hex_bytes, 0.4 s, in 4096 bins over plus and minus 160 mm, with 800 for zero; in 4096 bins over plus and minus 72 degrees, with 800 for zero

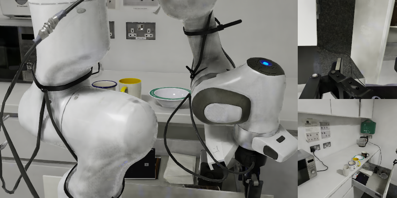R 230 477 746, 3 97 26, 6 -26 96, 83. Camera 435, 0 31 95, 100 0 0

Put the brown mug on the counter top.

9C2A1B81E96989F47F3B6
